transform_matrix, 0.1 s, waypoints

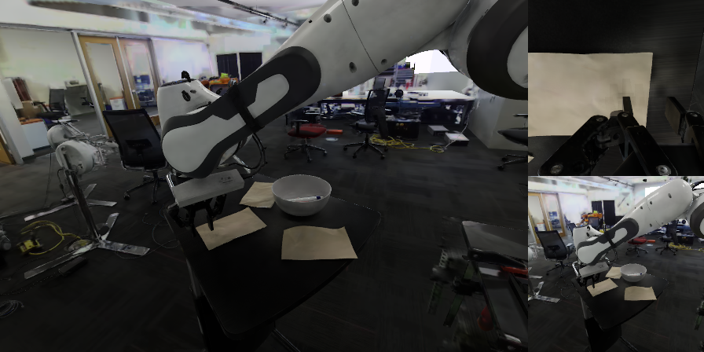R 792 74 33, 7 -5 -100, 55 84 0, 40. Camera 417 452 401, 41 -81 -42, -90 -44 -5
matrix: -0.835 0.545 0.069 0.792 0.543 0.838 -0.051 0.074 -0.086 -0.005 -0.996 0.033; gripper: 0.040

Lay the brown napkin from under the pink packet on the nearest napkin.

matrix: -0.836 0.545 0.070 0.800 0.543 0.838 -0.049 0.075 -0.085 -0.003 -0.996 0.022
